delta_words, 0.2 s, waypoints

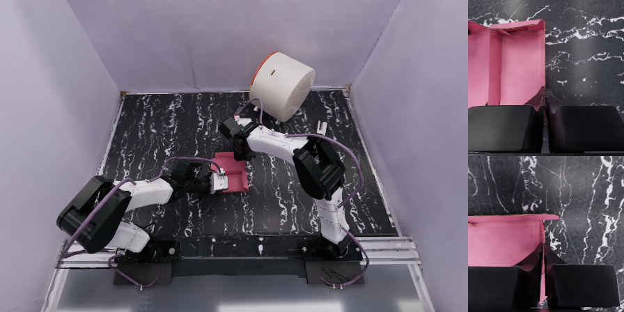R 38 815 476, 5 89 45, 100 -8 5, 3. L -56 828 334, 81 58 11, 5 13 -99, 1. Camera 856, 0 86 51, 100 0 0

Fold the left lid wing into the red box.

R down 2 near 1 tipaway 0 close 3 L right 0 tipaway 0 close 1
